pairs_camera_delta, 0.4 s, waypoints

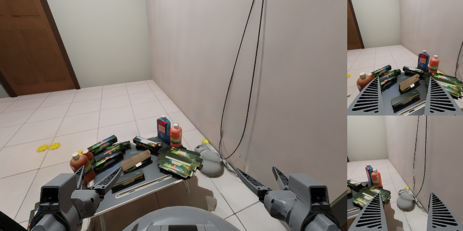R 291 194 493, -1 -21 98, 100 -3 1, 119. L -251 190 490, -2 -23 97, 100 1 2, 119. Base. Camera 713, 0 -84 -54

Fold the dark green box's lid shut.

R: position x=+0 y=+0 z=+0 | L: position x=+0 y=+0 z=+0 | base forward=+19 left=-2 turn_left=-0.6
